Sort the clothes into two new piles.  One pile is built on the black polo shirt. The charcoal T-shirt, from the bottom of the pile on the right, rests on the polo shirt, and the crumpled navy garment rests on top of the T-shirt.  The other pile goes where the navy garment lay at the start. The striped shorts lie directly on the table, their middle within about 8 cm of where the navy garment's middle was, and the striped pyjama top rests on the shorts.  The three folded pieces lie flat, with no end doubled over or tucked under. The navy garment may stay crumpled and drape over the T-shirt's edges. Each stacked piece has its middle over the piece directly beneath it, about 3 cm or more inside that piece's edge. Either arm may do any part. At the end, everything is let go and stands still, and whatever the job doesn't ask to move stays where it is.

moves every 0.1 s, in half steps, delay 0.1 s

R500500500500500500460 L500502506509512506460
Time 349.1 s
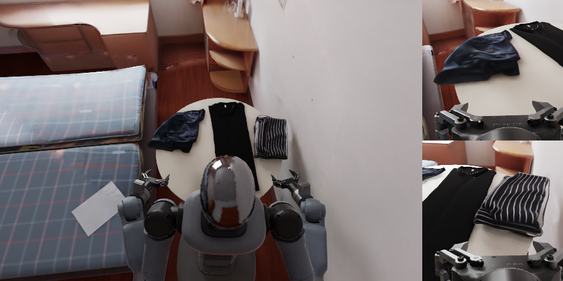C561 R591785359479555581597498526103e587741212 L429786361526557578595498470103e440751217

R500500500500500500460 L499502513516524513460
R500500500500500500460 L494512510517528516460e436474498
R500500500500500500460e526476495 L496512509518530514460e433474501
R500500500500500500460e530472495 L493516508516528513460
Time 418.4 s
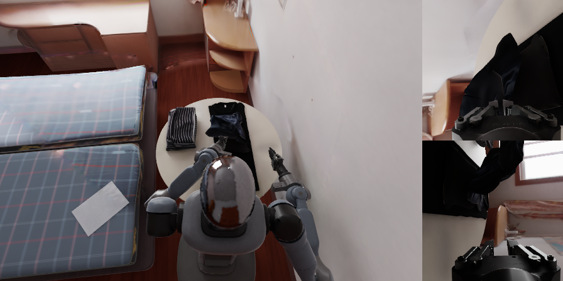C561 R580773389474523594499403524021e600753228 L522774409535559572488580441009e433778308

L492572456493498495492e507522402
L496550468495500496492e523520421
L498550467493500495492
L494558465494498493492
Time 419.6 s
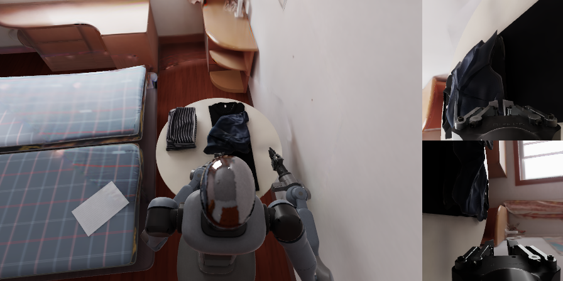C561 R580773389474523594499403524021e600753228 L518799395539559570498577436009e433781275

L500520485496500499492
L501518486
L501516487
L500516489
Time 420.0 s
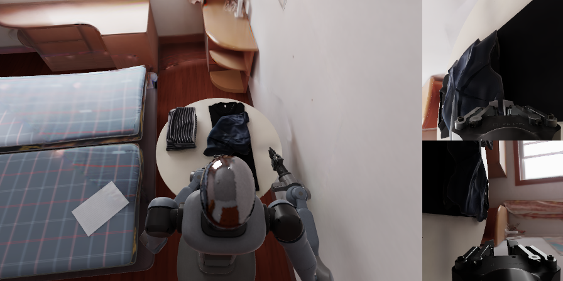C561 R580773389474523594499403524021e600753228 L517802394539559570498577436009e432781272

L501518487
L500516489496502499492
L502512490496502499520
L500506494498500499520
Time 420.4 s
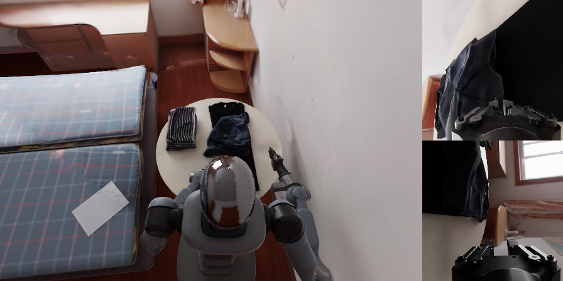C561 R580773389474523594499403524021e600753228 L517803393540560570499576435010e432780271

L502506494500500500517
L502506494499502502505
L503508493
L501504496
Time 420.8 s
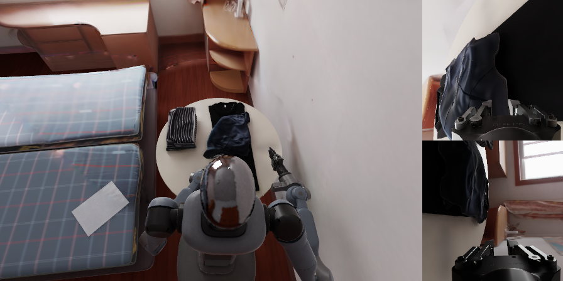C561 R580773389474523594499403524021e600753228 L517804393540560570499576435028e432780270

hold
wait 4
L488474482
L478448463
L469426464
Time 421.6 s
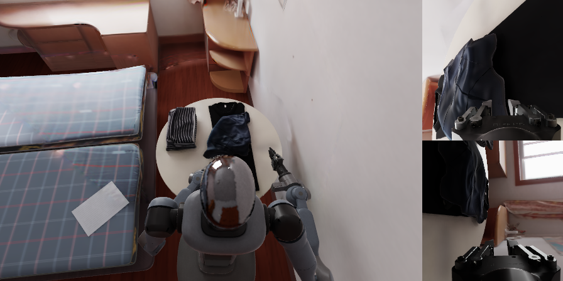C561 R580773389474523594499403524021e600753228 L516802390540561569497576435028e430780270

L468420472e495492474
L462418481e503496477
L464420481
L478450491
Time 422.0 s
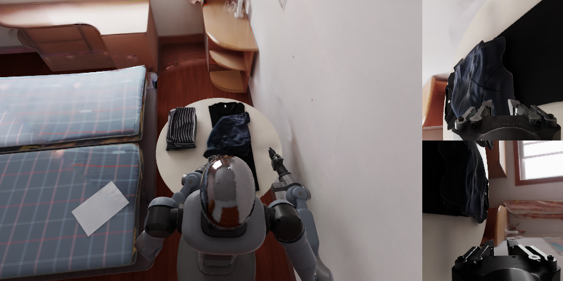C561 R580773389474523594499403524021e600753228 L509788384540561569497575434028e428778266

L494478498
hold
hold
hold
